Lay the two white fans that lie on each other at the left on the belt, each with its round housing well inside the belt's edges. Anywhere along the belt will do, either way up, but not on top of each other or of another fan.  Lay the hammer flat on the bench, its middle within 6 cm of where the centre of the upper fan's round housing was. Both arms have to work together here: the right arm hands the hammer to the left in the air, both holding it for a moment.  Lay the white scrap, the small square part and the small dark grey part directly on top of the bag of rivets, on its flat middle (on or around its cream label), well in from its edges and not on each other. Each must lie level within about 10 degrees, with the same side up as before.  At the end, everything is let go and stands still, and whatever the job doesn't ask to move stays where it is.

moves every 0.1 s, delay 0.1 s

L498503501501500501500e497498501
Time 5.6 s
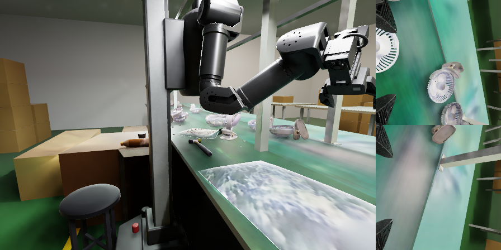C510 R635517401564558551562500422092e528510408 L553514604582557489486501401093e455498544

L491510505502500505500e490492504
L482519510504501510500e481484509
L472528515507502514500e473475513
L464534517509503518500e467465516
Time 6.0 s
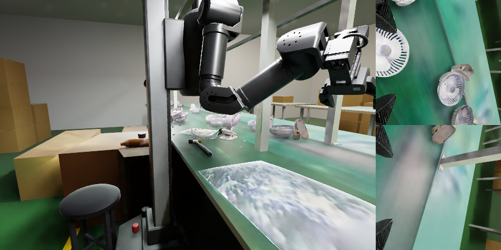C510 R635517401564558551562500422092e528510408 L548519607576564492485505401093e450493547

L456539518510505521500e465457520
L451540518511508522500e467449523
L445541517510509524500e471444526
L442539514509511524500e477440529
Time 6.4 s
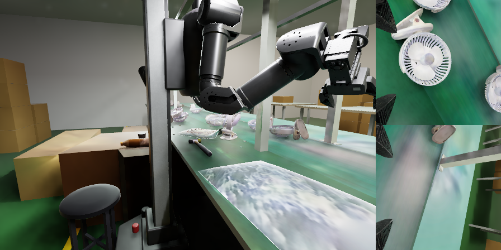C510 R635517401564558551562500422092e528510408 L531534615555584498474515405093e437476555

L443537511508513523500e485439531
L442535507507514523500e493440532
L444533503505516522500e501444532
L447530499502516519500e507451530
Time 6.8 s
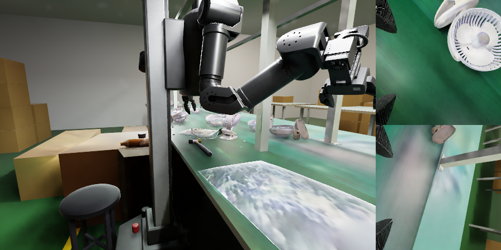C510 R635517401564558551562500422092e528510408 L509548620527596503452516413093e432453567

L450526496501514517500e511458527
L455522494500512515500e513465524
L463518492499511511500e513473520
L472513493498508508500e511482514
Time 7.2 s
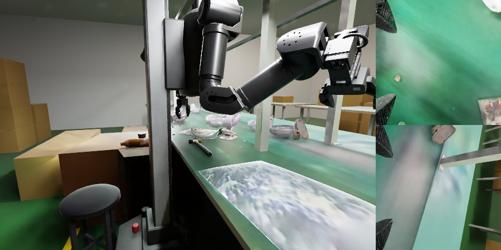C510 R635517401564558551562500422092e528510408 L492557619506600502434505425093e435437577

L481508495498504506500e507490509
L493503498500502503500e503496504
L498501499
hold
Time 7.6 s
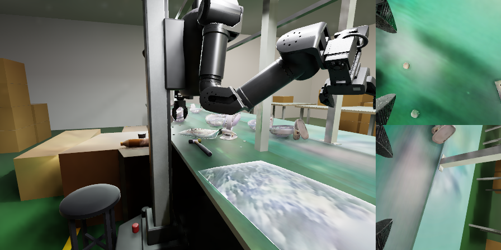C510 R635517401564558551562500422092e528510408 L485560618500600500430500429093e438433580

hold
hold
L496501494500500500486
L493502489500500500486
L490503487499500500488
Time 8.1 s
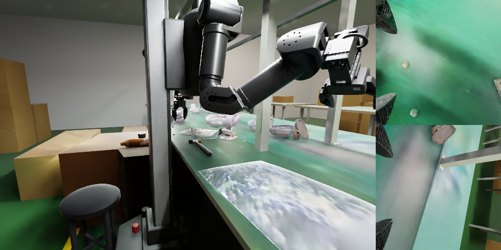C510 R635517401564558551562500422092e528510408 L485560617500600501430500429087e438433580

L492502489499500500494
L492502489500500500475
L492502487500500500476
L490502486500499500481
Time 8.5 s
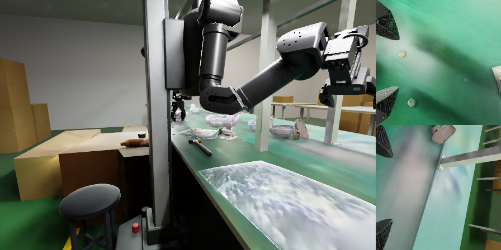C510 R635517401564558551562500422092e528510408 L483561613500600500429500429074e436431578

L490502487500499500493
L490502487
L490502487
L493501491
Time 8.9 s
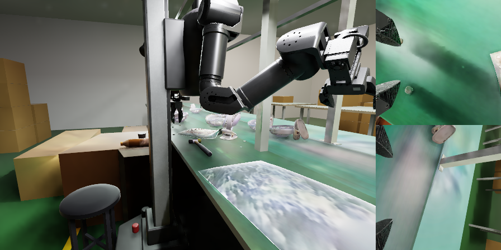C510 R635517401564558551562500422092e528510408 L479562607500600500430500429055e434430575

L494501491500500500477
L494502491500500500477
L492502489499499501483
L493502491500500500494
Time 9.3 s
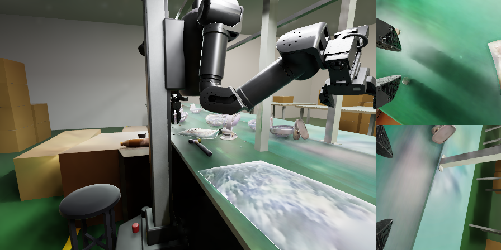C510 R635517401564558551562500422092e528510408 L476563604500600500430500429036e433429573

L494502492
L493501492
L495501493
L496501493
